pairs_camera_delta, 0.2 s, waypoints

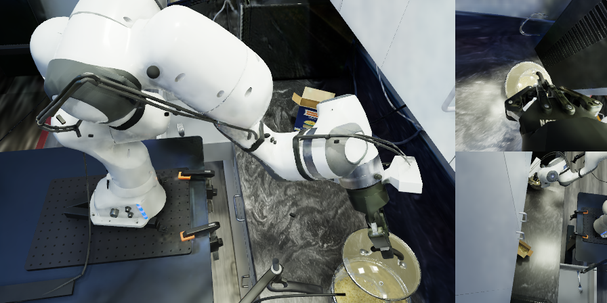R 338 210 688, 39 90 19, -39 34 -86, 13. Camera 869, 0 -66 -75

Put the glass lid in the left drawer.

position x=-7 y=-9 z=-10 rotation rx=-1.3 ry=+0.7 rz=-0.1 grip=-13
